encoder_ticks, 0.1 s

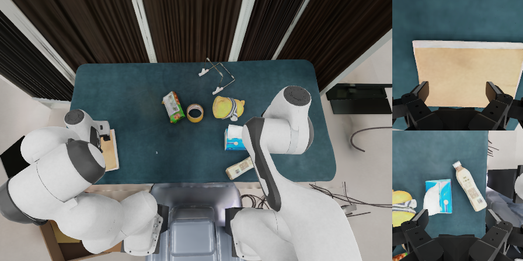R joints 0 -41 0 -153 1 112 45, 327 -248 314, -1 0 -100, -100 1 1, 85. L joints 35 5 0 -154 19 162 46, 345 495 74, -1 11 -99, -96 -29 -2, 85. Camera 31 -1 1169, 34 2 -94, 4 -100 0
2044,1583,2052,302,2055,3324,2564,85,2450,2107,2051,297,2259,3887,2573,85

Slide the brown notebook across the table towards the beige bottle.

2044,1583,2052,302,2055,3324,2564,85,2482,2132,2079,317,2265,3898,2639,85
